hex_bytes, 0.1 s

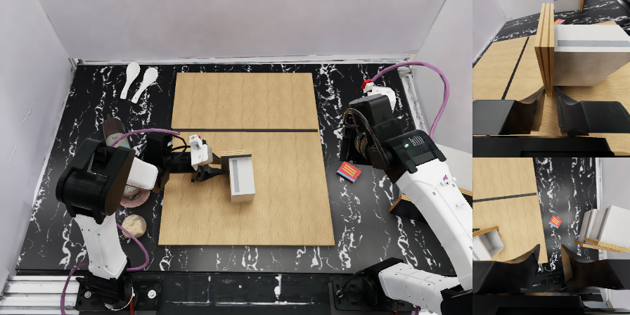R 279 728 456, 14 73 66, 99 -6 -14, 45. L -37 906 514, 97 20 13, 9 20 -98, 23. Camera 953, 0 86 51, 100 0 0

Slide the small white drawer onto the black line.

80D86A81C7677F58C28198077D582C8077F87F5D97
